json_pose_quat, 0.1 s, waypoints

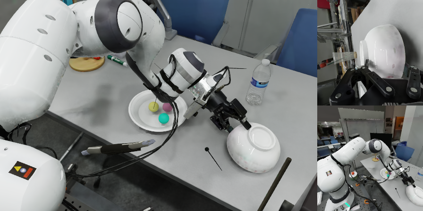R 614 -261 9, -21 -86 -47, 11 46 -88, 75. Camera -59 -326 730, 62 36 -70, 50 -87 0
{"arm": {"position": [0.614, -0.261, 0.009], "rotation": [0.063, -0.105, -0.851, 0.511], "gripper": 0.075}}

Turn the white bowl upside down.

{"arm": {"position": [0.617, -0.251, -0.003], "rotation": [0.061, -0.106, -0.867, 0.483]}}
